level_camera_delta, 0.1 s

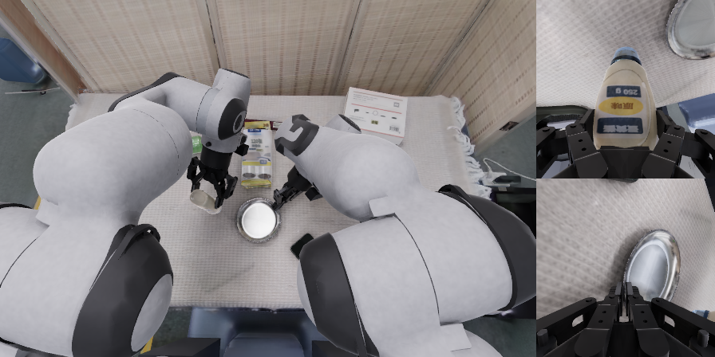R 13 831 278, -52 77 -37, -65 -64 -41, 4. L -179 723 264, -30 74 -60, 87 -5 -49, 64. Camera 861, -2 92 40, 100 2 0

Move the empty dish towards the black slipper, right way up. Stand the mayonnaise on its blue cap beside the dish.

R494501505501503503498 L492527481487498515461
